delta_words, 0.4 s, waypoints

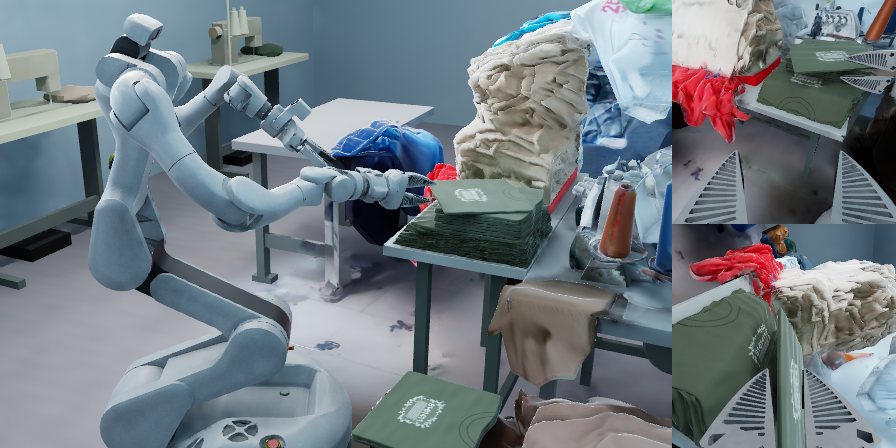R 252 647 2038, 77 24 58, 29 -96 1, 41. L -16 624 2212, 76 65 -1, -2 1 -100, 119. Base. Camera 806, 0 34 94, 100 0 0

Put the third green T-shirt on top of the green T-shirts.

R right 30 down 9 away 13 tipright 5 close 4 L right 0 tipaway 0 B500500500
